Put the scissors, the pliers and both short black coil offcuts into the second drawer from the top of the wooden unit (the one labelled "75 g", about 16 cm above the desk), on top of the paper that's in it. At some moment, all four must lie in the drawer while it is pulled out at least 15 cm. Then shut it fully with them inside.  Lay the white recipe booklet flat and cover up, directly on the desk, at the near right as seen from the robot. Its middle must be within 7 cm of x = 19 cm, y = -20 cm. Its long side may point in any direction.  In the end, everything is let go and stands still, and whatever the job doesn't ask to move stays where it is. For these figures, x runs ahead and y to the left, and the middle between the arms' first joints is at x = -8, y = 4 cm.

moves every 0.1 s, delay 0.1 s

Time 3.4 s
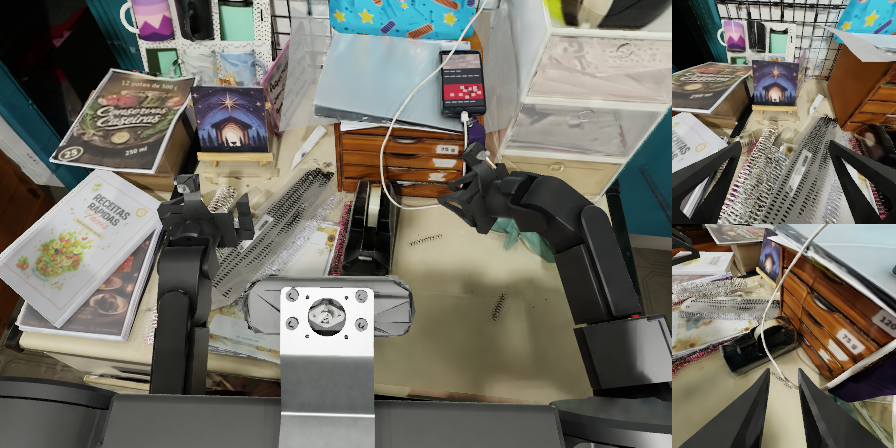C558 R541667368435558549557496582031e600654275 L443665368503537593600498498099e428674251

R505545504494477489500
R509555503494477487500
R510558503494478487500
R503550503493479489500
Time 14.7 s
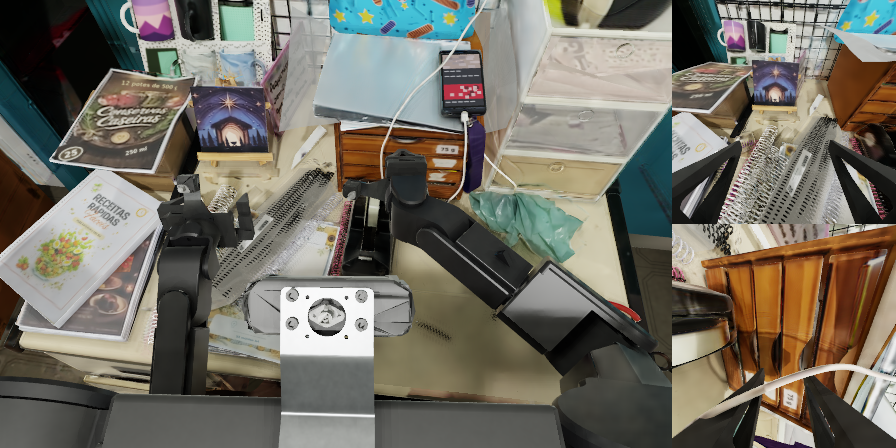C558 R525670389503539592500408539044e587650300 L443665368503537593600498498099e428674251

R500497501
R500498501
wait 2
R501500503
R502500506500501500500
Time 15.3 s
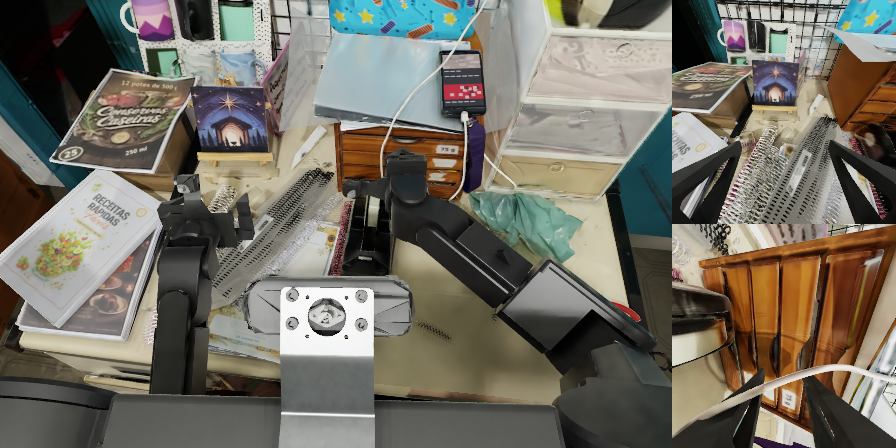C558 R525670390502539592501408539044e587650300 L443665368503537593600498498099e428674251

R502501506
R501502506
R501502507499501501500
R503501507
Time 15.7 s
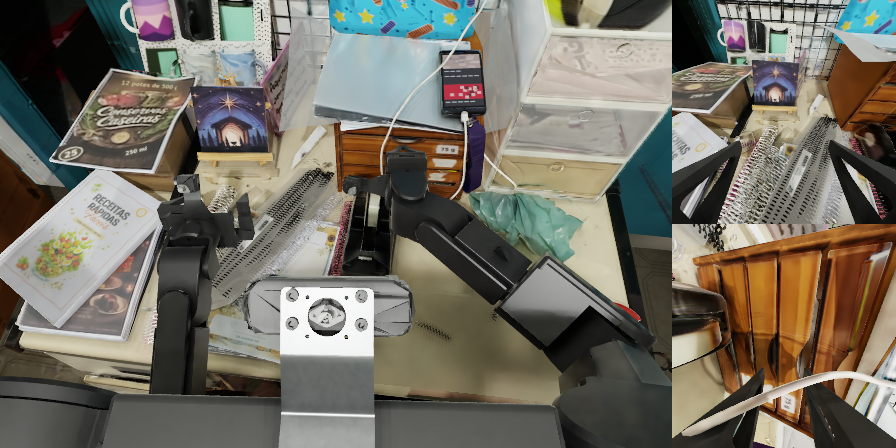C558 R525670392503539592501408539044e587649301 L443665368503537593600498498099e428674251

R502501507
R503501508
R503501507
R503500507500502501500
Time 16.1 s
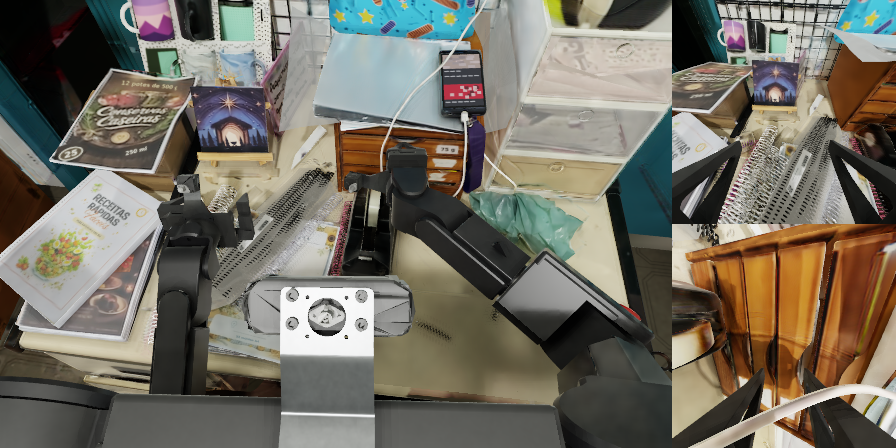C558 R526671394503539592500408539044e586649302 L443665368503537593600498498099e428674251

R503501507
R502501507
R503499505
R502499503
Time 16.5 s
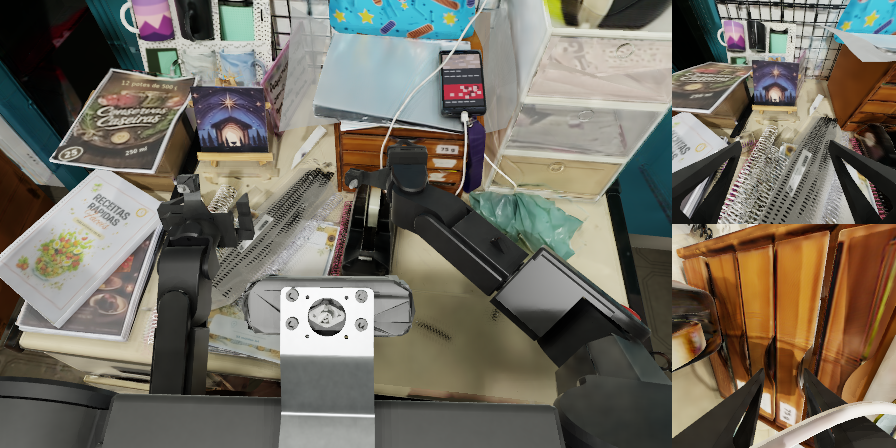C558 R526671396504539592501408539044e585649303 L443665368503537593600498498099e428674251

R501499502
R501499501
R501498501
R501498501
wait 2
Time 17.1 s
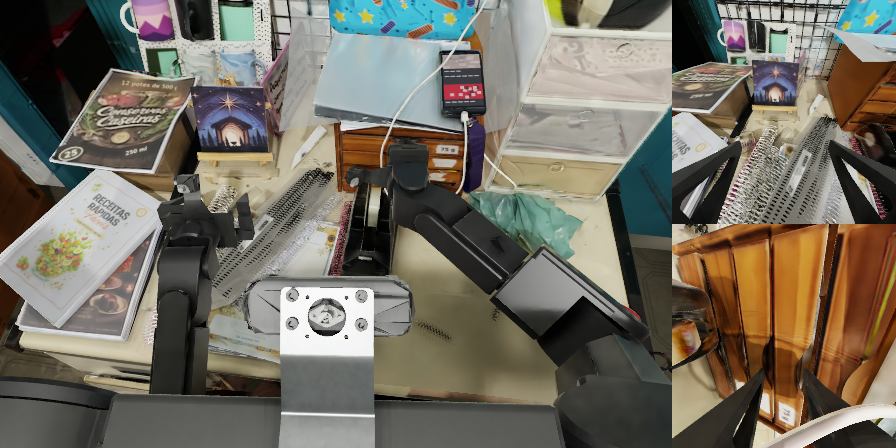C558 R527671396505539592502408539044e585649303 L443665368503537593600498498099e428674251

hold
R500504500
R500507500
R500510500
R501512499
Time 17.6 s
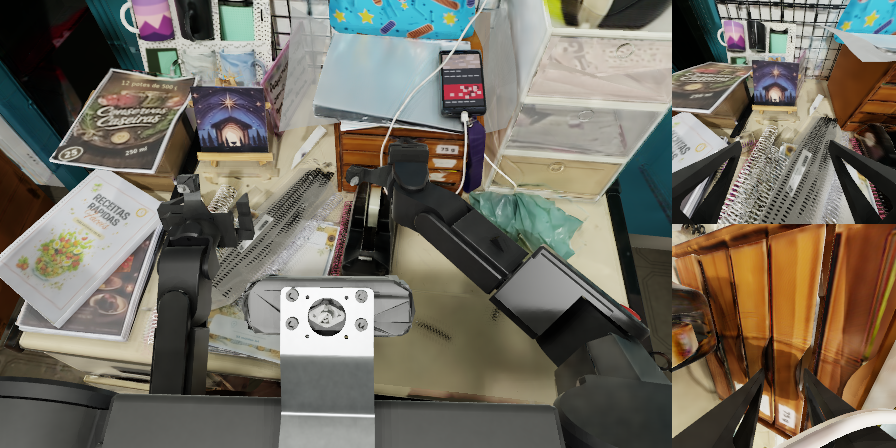C558 R527671397504538592503408538044e585649303 L443665368503537593600498498099e428674251

R501513499
R501514498
R501515498
R502514497
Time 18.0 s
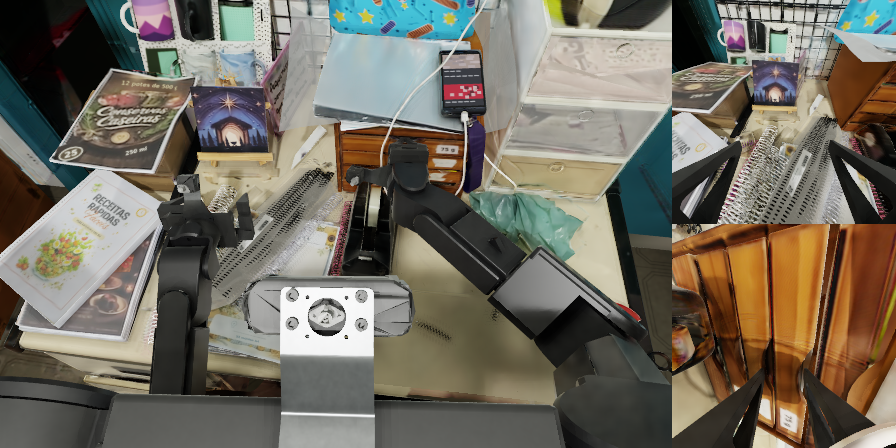C558 R527672398504537593503407537044e585649303 L443665368503537593600498498099e428674251

R500509496
R499508495
R499508495
R499508495
R499508495
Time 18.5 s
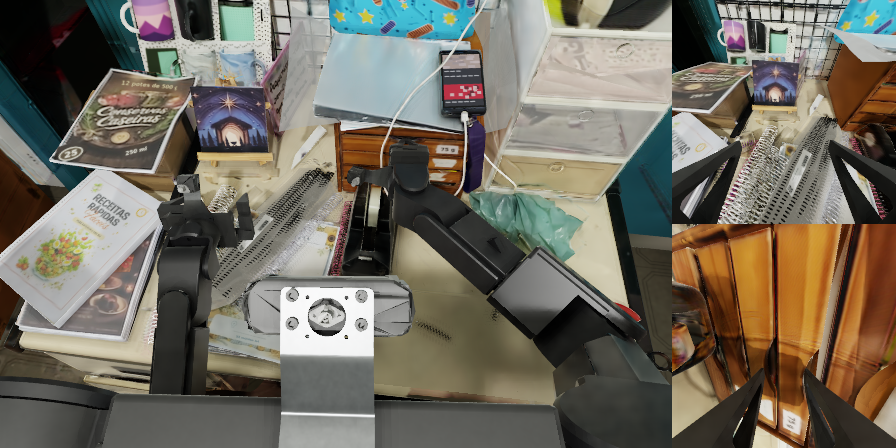C558 R527673398505537593503407537044e584649303 L443665368503537593600498498099e428674251

R499507496
R499507496
R500506497
R498506489
R497507482
R494507468
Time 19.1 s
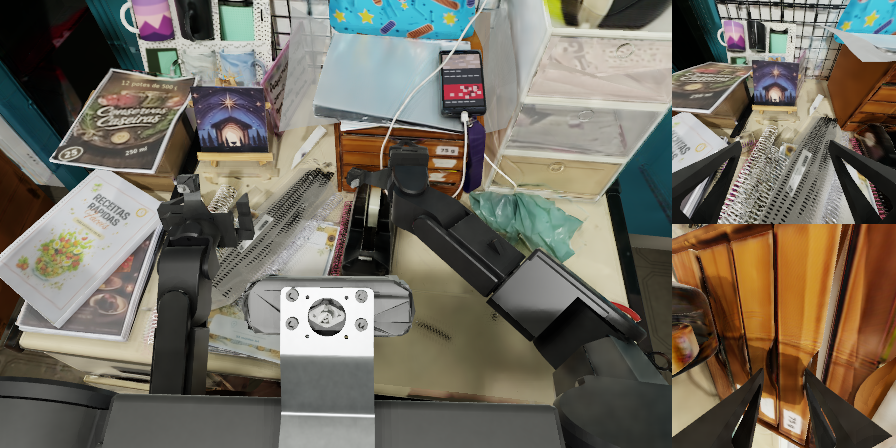C558 R527673397505537593504407537045e584650302 L443665368503537593600498498099e428674251

R493507458
R492506450
R491506447
R491506446
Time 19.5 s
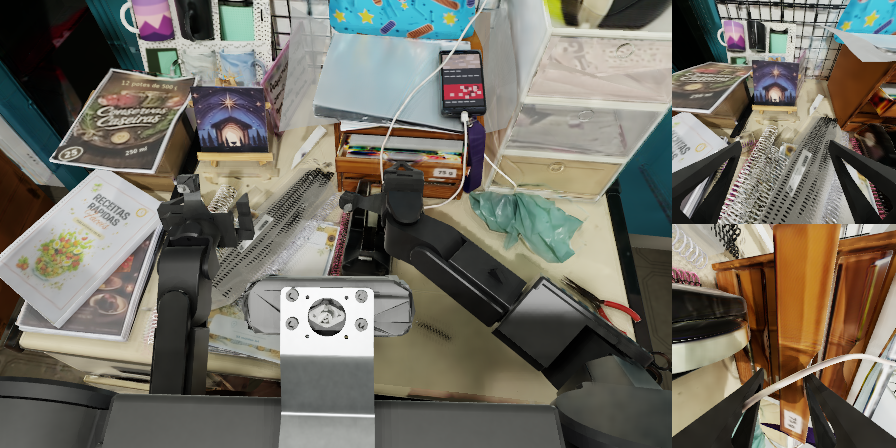C558 R524673382506537593504407536045e586654295 L443665368503537593600498498099e428674251

R491506446
R491506447498498499500
R491506447498498499500
R491506448498498499500
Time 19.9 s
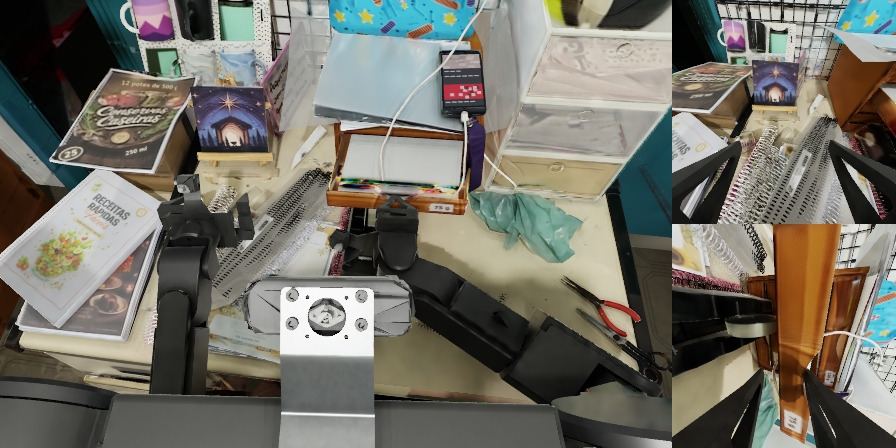C558 R520673363507537593504407536045e588659285 L443665368503537593600498498099e428674251

R492507448498497500500
R493506456498497500500
R496506464497498499500e501508476
R499506481498499498500e500505484
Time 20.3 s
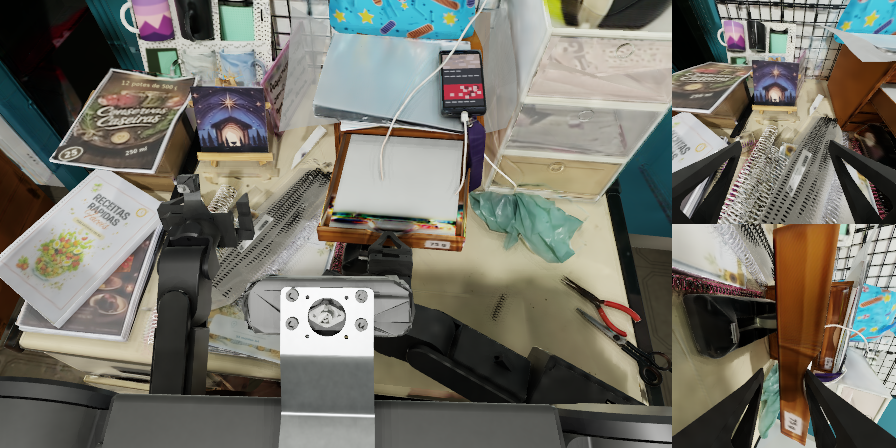C558 R516674346505537593504407536046e588662276 L443665368503537593600498498099e428674251

R501507492
R504507501
R504507502
R504507502
R504507502
R504507502
R504507502
R503499501499501499500
R502490501
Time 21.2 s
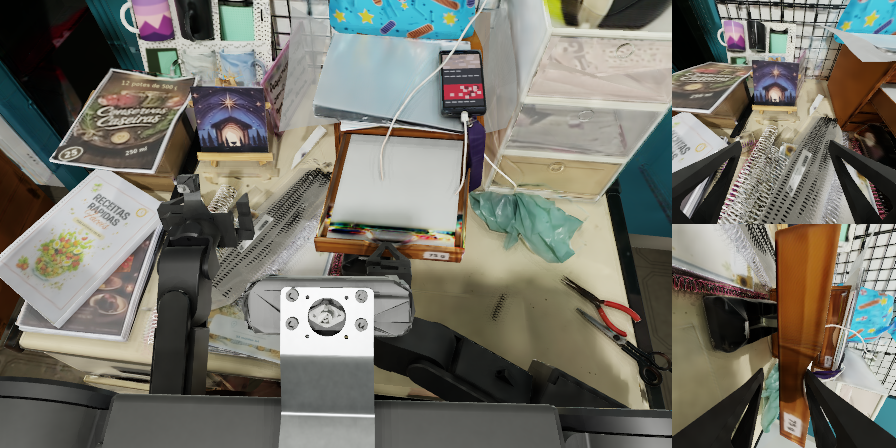C558 R515674342504537593503407537046e587663273 L443665368503537593600498498099e428674251

R499482494500500501500
R497475490502500502500
R509478479499501506500e505504476
R521486471495502510500e516501461
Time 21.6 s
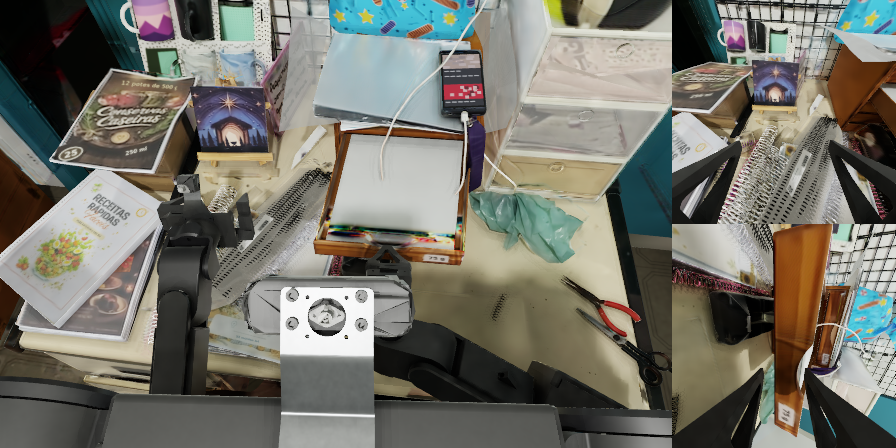C558 R515671338505540592501408540046e588663271 L443665368503537593600498498099e428674251

R547497476489506514500
R564499489488507514500
R580499500490510511500
R574501500489508512500
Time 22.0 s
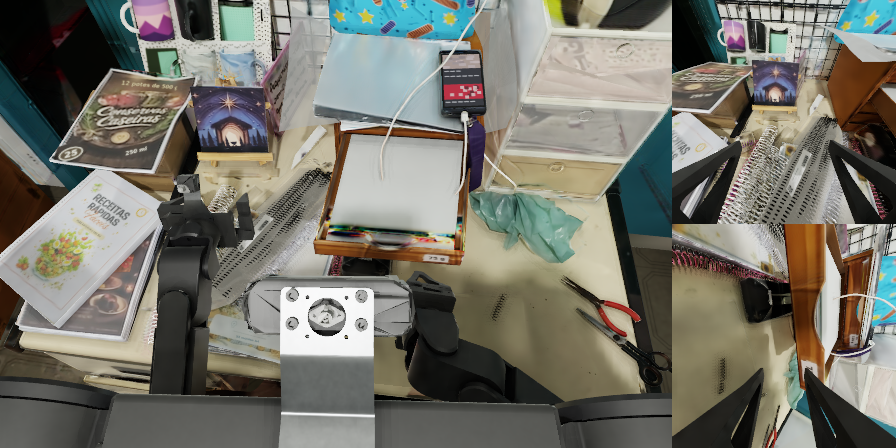C558 R529674327499557582523420556046e600658255 L443665368503537593600498498099e428674251

R572504504488508512500
R574504510489508510500e550443481
R575507515490508509500e542442486
R577513516488509509500
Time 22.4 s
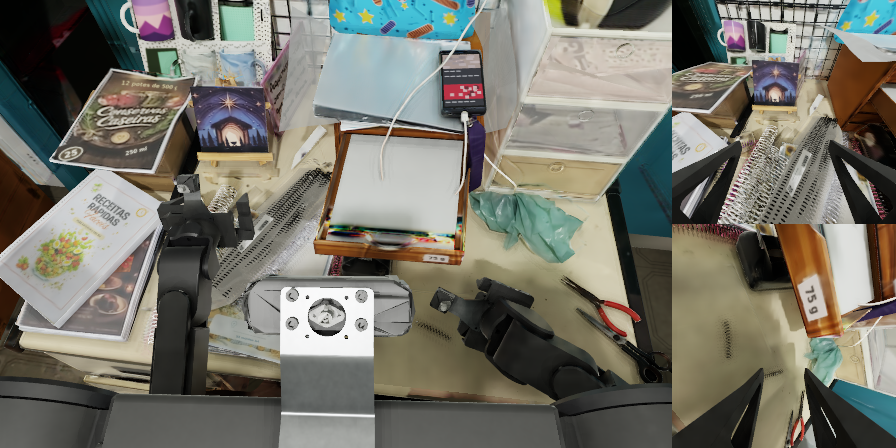C558 R552678325489571569544441568046e620638245 L443665368503537593600498498099e428674251

R579513517488509507500
R580512518488508507500
R578513517487508508500
R582513519487509507500
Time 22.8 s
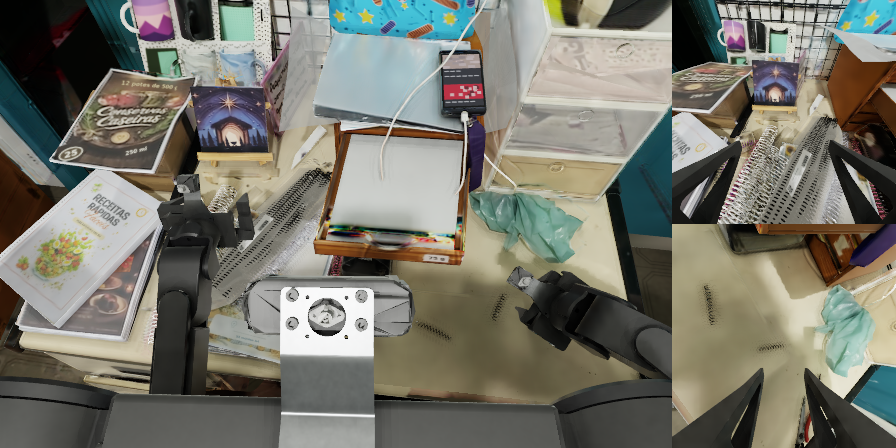C558 R576685326478581554559467574046e631619243 L443665368503537593600498498099e428674251

R581512520488509508500
R582509524489510508500
R574512525491510506500
R565517523492509505500
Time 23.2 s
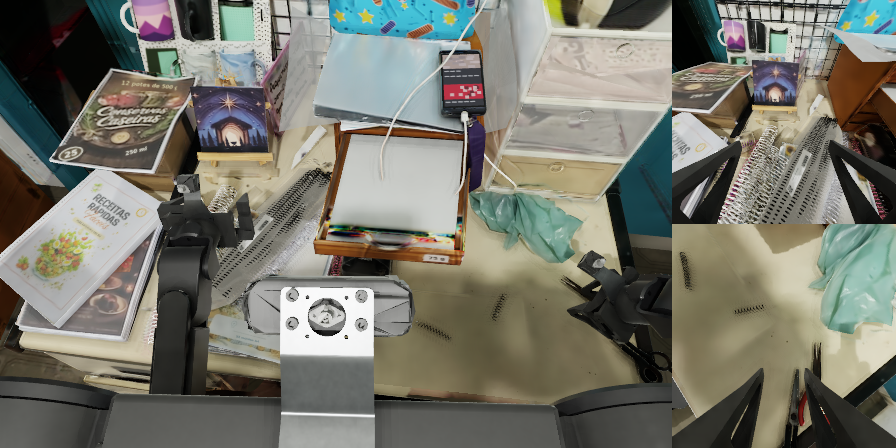C558 R600693327466586538567493574046e634610247 L443665368503537593600498498099e428674251

R538519519496507503500
R514521519501506501500
R499510511
R498499511
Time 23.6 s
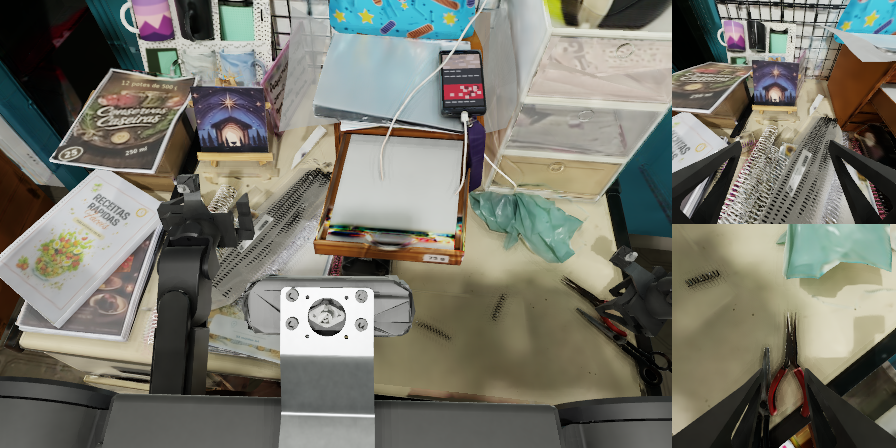C558 R613702330466588533571501570046e633615253 L443665368503537593600498498099e428674251

R504490513503501500500
R505489513503501500500
R504490512503501500500
R504490512503501499500
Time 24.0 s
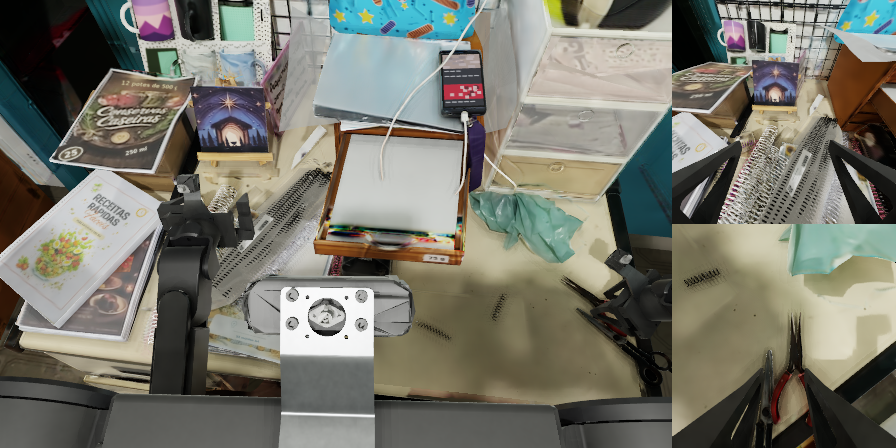C558 R612703330465588533571502570046e632617253 L443665368503537593600498498099e428674251

R503492509
R501494506
R500496504
R500496503
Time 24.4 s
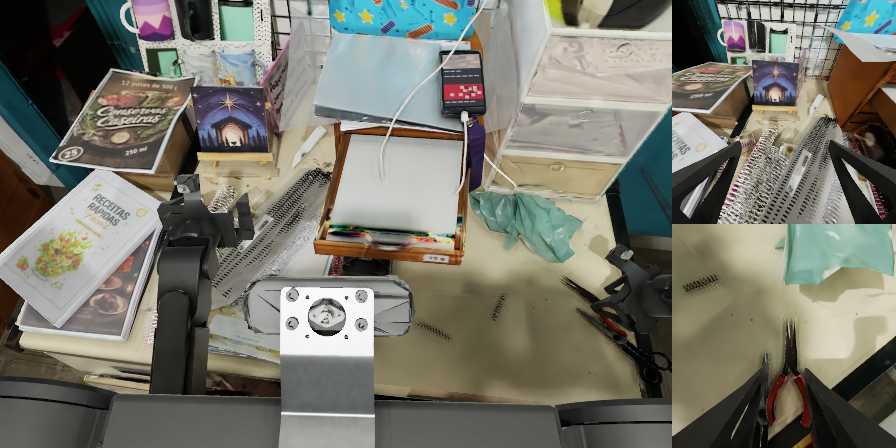C558 R612702332465587535571501570046e632617253 L443665368503537593600498498099e428674251

R500498502
hold
hold
hold
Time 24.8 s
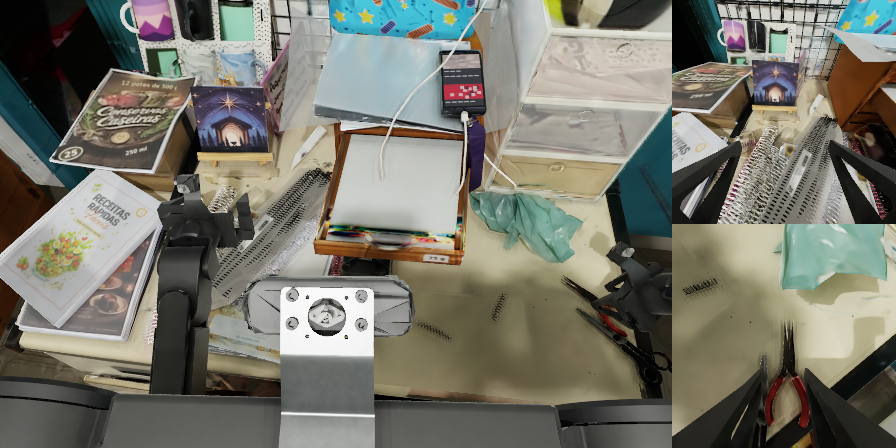C558 R613701332465587535572500570046e632617254 L443665368503537593600498498099e428674251

hold
R500505504501501500493
R498509507501502500493
R498510506
R494514502
R496514500
